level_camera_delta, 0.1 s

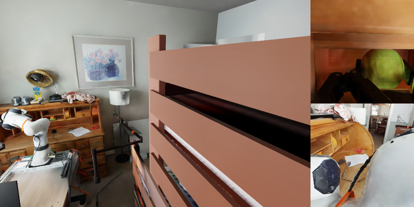R -1806 733 2016, -55 21 81, -82 1 -57, 63. Camera 1016, 0 28 96, 100 0 0

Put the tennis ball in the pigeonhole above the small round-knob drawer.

R489504503501500501460
